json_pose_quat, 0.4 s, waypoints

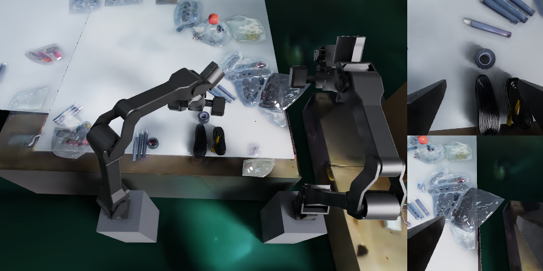R 354 -314 281, 75 0 -66, 0 -100 0, 86. L 328 47 134, 37 -3 -93, -13 -99 -2, 86. Camera -181 19 851, 49 1 -87, 1 -100 -1
{"right": {"position": [0.354, -0.314, 0.281], "rotation": [0.001, 0.912, 0.002, 0.409], "gripper": 0.086}, "left": {"position": [0.328, 0.047, 0.134], "rotation": [0.003, 0.980, -0.066, 0.188], "gripper": 0.086}}

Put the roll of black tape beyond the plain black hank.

{"done": true}
